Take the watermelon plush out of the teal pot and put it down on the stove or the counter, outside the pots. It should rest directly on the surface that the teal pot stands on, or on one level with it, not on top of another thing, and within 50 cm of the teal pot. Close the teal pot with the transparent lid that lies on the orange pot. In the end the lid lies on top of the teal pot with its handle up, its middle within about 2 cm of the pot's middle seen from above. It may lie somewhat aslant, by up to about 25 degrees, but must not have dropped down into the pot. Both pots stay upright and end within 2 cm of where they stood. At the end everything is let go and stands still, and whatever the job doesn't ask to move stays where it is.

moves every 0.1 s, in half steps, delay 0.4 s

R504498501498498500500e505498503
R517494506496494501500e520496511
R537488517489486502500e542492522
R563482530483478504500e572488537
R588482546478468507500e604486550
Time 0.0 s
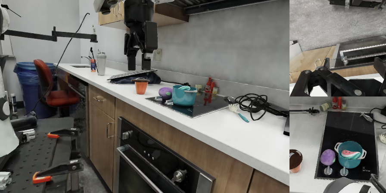C515 R495515355505599489458512590088e384405336

R606486565473460512500e636490561
R620496586472454516500e661498567
R628510615475448519500e682510567
R631524640481446522500e697528564
R630536662487444524500e706546560
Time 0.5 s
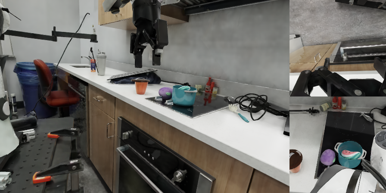C515 R502512361508598483448518583088e391404340

R622544679492444525500e708566553
R613548689502444527500e705584544
R606548688510450527500e696600531
R600542676519456527500e684612521
R596534659523464524500e668620511
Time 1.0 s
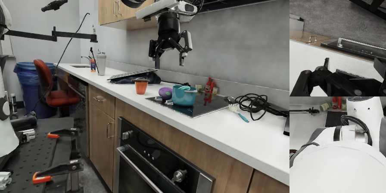C515 R521514386507596474422522559088e418406351

R590526637528470523500e649624503
R584518611530478521500e630622498
R577512585531484519500e608614495
R568508562527488518500e587602495
R556504541521492515500e567586494
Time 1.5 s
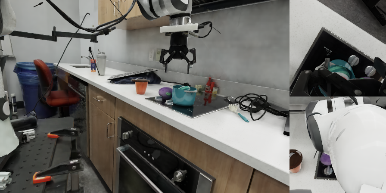C515 R536522421501599483406507533088e448421357

R541502526514494509500e548564498
R528500514509496506500e529542500
R515496505503496505500
R508494500
R505492497
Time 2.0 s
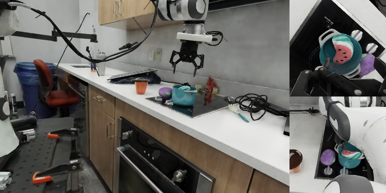C515 R547525435492600500403493524088e465437356

R503494495
R503496495
R503498497
hold
hold
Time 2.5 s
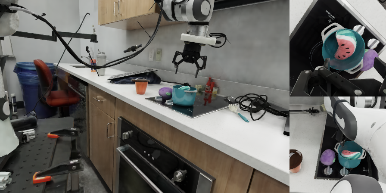C515 R549525437490599503403490523088e468441356

hold
hold
hold
hold
hold
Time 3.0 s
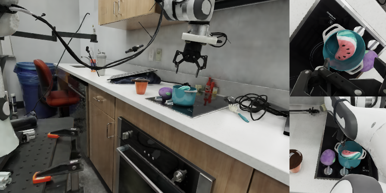C515 R550525436490599502403489522088e468442356

R498518500500506500475
R495536503500512500475
R493556505500514498479
R493570505500514498489
R493576505501512496500
R493574503501510496500
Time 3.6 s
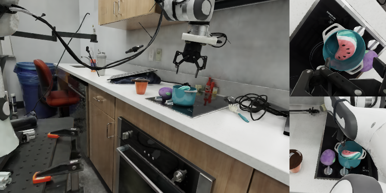C515 R550525437489599502403489522080e468443356

R495562503501508496500
R496550501501508494500
R498540502501506494500
R498536502499506494500
R498526500499506496500
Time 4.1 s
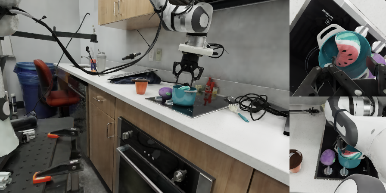C515 R548537437488599502404488526063e470446356

R500518500501508496500
R502510500501508494500
R502508500501508494500
R502506500501508494460
R500506500501506496460
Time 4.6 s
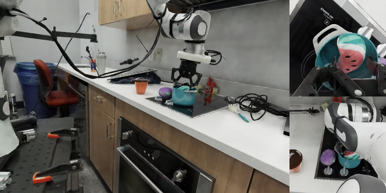C515 R547543437488599502404488525063e471448356

R498504498499504496460
R497502495498504498460
R497500493498502498460
R497500493498500498460
R497500493
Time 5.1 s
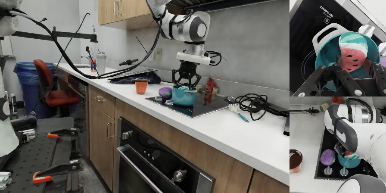C515 R548544438489599503404488527050e471448356

R497500493
R499498494
R499500496
hold
hold
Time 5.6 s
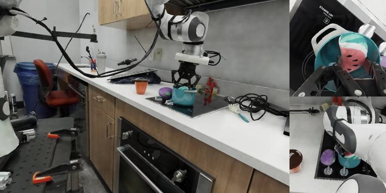C515 R548544438491600503405490528050e471447356

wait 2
R502474500
R504448499
R506408499
R508372500
R504366511
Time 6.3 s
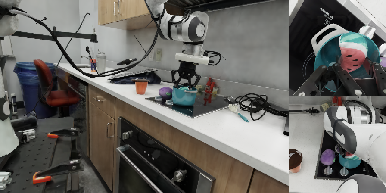C515 R548544437491600503405491529050e470446355

R499376522503498505490
R484414564511502505490
R473446601518506502490
R458476644525512499490
R453492674528518494490
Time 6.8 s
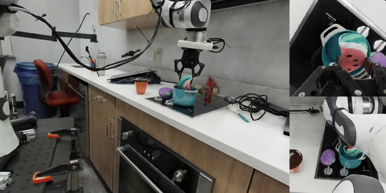C515 R550529436493600501405493530050e468442356

R447500691530520492490
R444506696532520493490
R448508695532520495490
R453510690532520493490
R464518678531522490490
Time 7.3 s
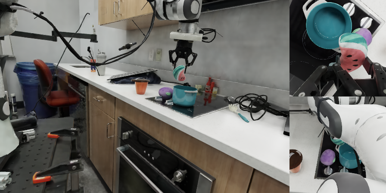C515 R544521455498599511406494534050e465440361

R472526670531522490490
R484550638522518493490
R492570609515512495490
R507596571511508498490
R517612545508506500490
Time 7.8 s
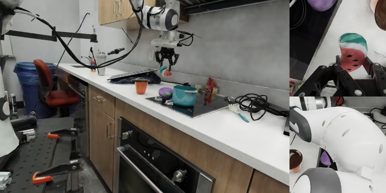C515 R532523490506595529410493544050e464443371

R523602528506506501490
R523582524506504501490
R519558525504504499490
R517544526
R515526526
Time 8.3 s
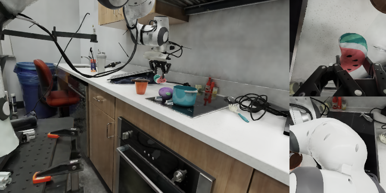C515 R527538504510593535412492548050e464451380

R513514525
R513506523
R514504521
R512506519
R512506519
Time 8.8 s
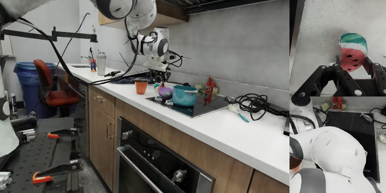C515 R528549504510593536413491548049e466457381

R513506517
R510504512
R508502508
R506502501
hold
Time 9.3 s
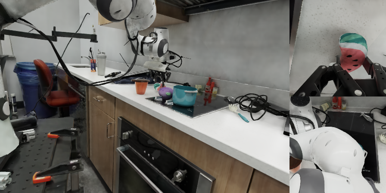C515 R528549505511593536413491548049e466458382

R499500496
R497500495
R497500495
R497500495
R497500495
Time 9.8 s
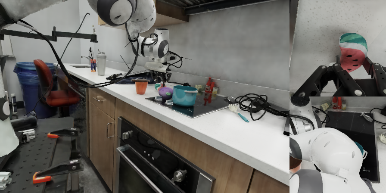C515 R530549507511592537413491549049e466461383

R497500495
R497500495
R497500495
R497500495
R497500495
R497500495
R497500495
R497500495
R497500495
R497500495500500502528
R497498495500500502528
R497498495500500502528
R500496498500500500521
R502492502502500500512
R502490502
R501490504
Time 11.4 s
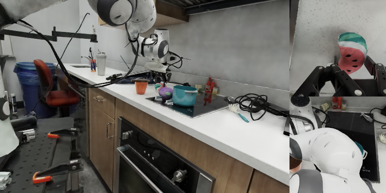C515 R530550507511592537413491549062e466461383

R499494504
R497496503
R497498503
hold
hold
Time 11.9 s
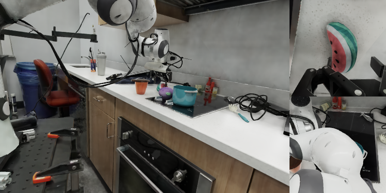C515 R530550506511592536413491549078e466460383

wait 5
R497480493
R495460485
R487424466
R481394449
R461394434489512502500
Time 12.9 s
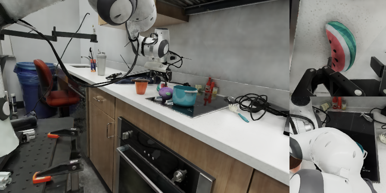C515 R530549506511592537414490549078e466459382

R445406424480526506500
R421438423471544510500
R404462423468558513500
R402480425466564515460
R408486426464566513460
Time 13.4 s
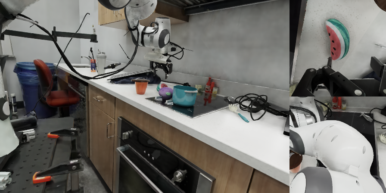C515 R527535502510592538415488551078e465450377

R413488429464568513463
R416488434467570511473
R430486445472560508483
R444488457476550507493
R471488475485532503500
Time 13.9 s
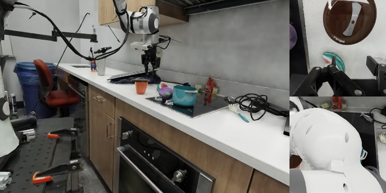C515 R509529490507599515438492578060e455435375

R490490488492520498500
R503492497497510497500
R504492501498506498500
R503492503
R503490505
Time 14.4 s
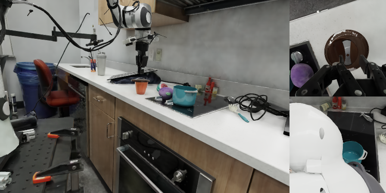C515 R496529481501600497465503594037e449429377

R503490505
R501492504
R501494504
R501498504
R503500503
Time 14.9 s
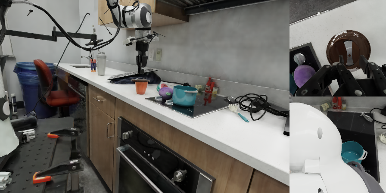C515 R496529480502600497468504595037e448429377

R503502503
R502502502
R501502504
R499504504
R499504504
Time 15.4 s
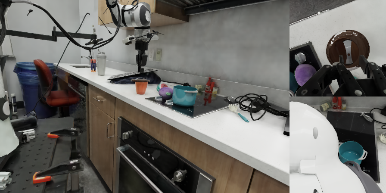C515 R496527480503600496469504595037e447428377

R499504504
R499504504
R499504504
R500504502
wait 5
R500504502502496500500
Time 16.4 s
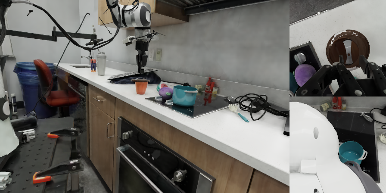C515 R496528480502600496469504595037e448429377

R500510500502492500500
R500514500504488501500
R502518500503486503500
R502520500506486501500
R504520501508484502500
R504520501508484502500
R504522499508484502500
R502524498506488501500
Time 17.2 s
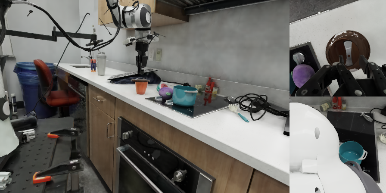C515 R496529480501600496465504594037e448429378

R502526498506492499500
R500526500506494499500
R502526498505494497500
R503520497505496497500
R505514497505496497500
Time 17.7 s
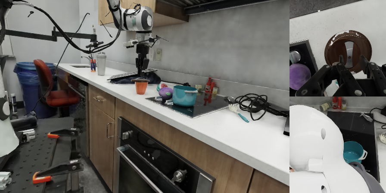C515 R496533481499600498459502591037e450431377

R507508495503496495500
R507506495503496495500
R507504495503496495500
R507504495503496495500
R506504493503496495500
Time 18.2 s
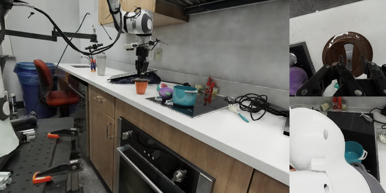C515 R496536481498600498458501591037e451432378

R504502493
R501498494
R499496494
R497496493
R499496496
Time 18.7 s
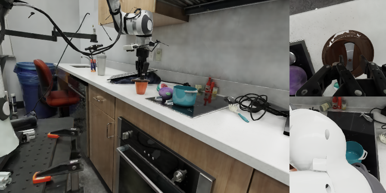C515 R497537481499600500457499590037e451432377

R500496498
hold
hold
hold
hold
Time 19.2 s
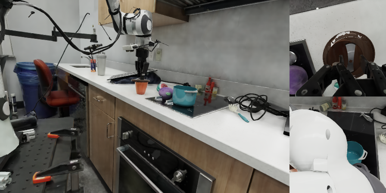C515 R496537480500600500457500590037e451431376

R500500502500500500462
R500500502500500500462
R500500502500500500466
R500500502500500500476
R500500502500500500486
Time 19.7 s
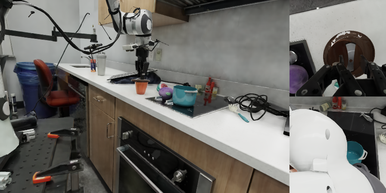C515 R497536480500600500457500590036e451431376

R500500502500500500488
R500500502500500500488
R500500502500500500488
hold
hold
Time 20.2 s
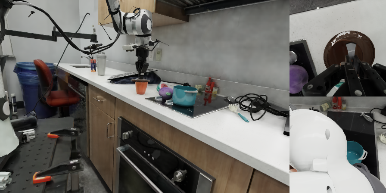C515 R497536480500600500457500590012e451431376

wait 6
R500480500
R500458500
R510438492
R516426483
R541438456497500505490
R560454435498500508490
R588476411498500510490
R608492395499500512490
R617500387499500512490
R622502386501500513490
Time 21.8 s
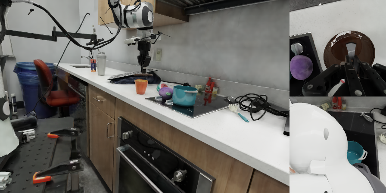C515 R501527479503600501456501590012e449428374

R621504390502500511490
R619508398503500513490
R608512409503500513490
R599514422503500513490
R576516443503500513490
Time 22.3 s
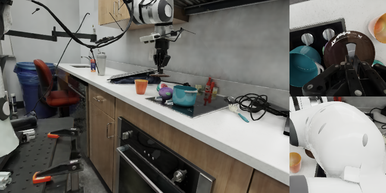C515 R524524458503600500457501590012e453428366

R558518460504500511490
R541520474504500511490
R531524480504498511490
R519530488502498509490
R510538494502500509490
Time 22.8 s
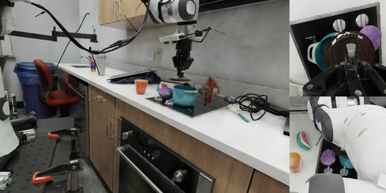C515 R545525440501600501457500590012e459432360

R505532497502500509490
R504522499503500507490
R506514501
R506510501
R506508501
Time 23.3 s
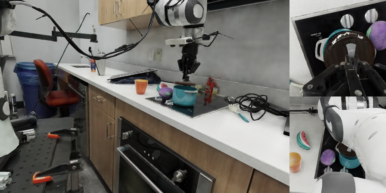C515 R550529437499600501457498590012e463435359

R504508501
R504508501
R500506500
hold
R496500499
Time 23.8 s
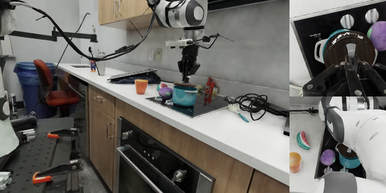C515 R550530437498600502457498590012e463436359

R496498499
R496496499
R496498499
hold
hold
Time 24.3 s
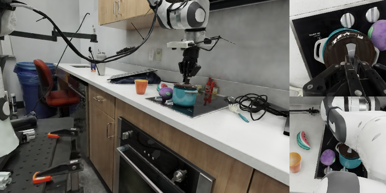C515 R551532437497600503457496590012e464438359

R497504495
R498510491
R498514491
R497516493
R497514495
R499510496
R499508496498500498522
R499506496498500498522
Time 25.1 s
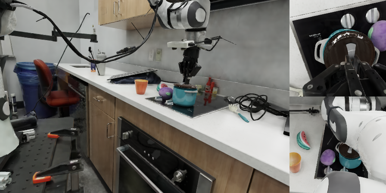C515 R551532437496600503457496590012e465438359

R501506496498500498521
R501504496498500498512
R503502497
R505500497
R504500499
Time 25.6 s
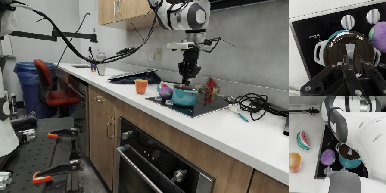C515 R550533436495600502457496590026e465438359

R504498499
hold
hold
hold
hold
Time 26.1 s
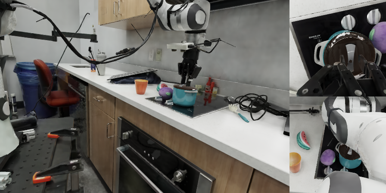C515 R550534436495600502457496590034e465438359

R498478498500500500516
R498458498500500500516
R500436484500500500540
R501424467500500502540
R498436454499500504538
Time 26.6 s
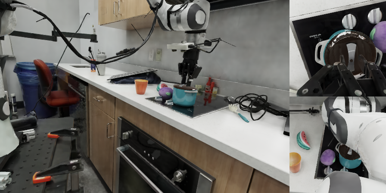C515 R551534436496600502457496590036e465438359

R495454450501500506532
R487476466502498509523
R479490483504498511514
R476496497504498511500
R475498503504498511500
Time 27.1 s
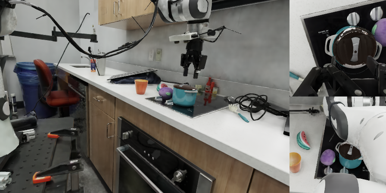C515 R554524432501600501457499590070e462434357

R476496505502498509500
R479494503502498509500
R485494503503498507500
R492494500
R497496497
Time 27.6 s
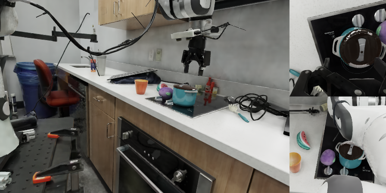C515 R554522428500600501458499591088e461432355

hold
hold
hold
hold
hold
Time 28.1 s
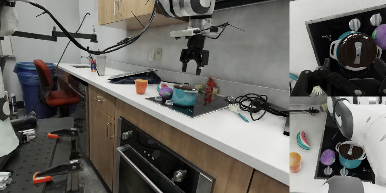C515 R552521428497600502457497590088e461432355

hold
hold
hold
hold
hold
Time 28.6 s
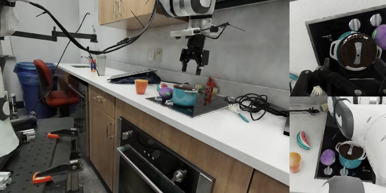C515 R552521428497600502457496590088e461432355

hold
hold
hold
hold
hold
